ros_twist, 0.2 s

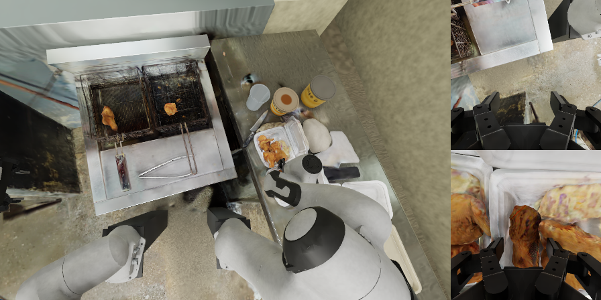R 271 -503 59, 0 -15 -99, -94 -35 5, 58. L 236 428 326, 0 0 -100, -100 4 0, 66. Camera 186 -65 965, 22 -16 -96, -5 -99 15

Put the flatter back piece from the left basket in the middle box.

right_twist: {linear: {x: 0.004, y: 0.020, z: 0.083}, angular: {x: 0.00, y: 0.00, z: 0.00}}
right_gripper: {position: 0.061}
left_twist: {linear: {x: 0.000, y: 0.000, z: 0.000}, angular: {x: 0.00, y: 0.00, z: 0.00}}
left_gripper: {position: 0.066}
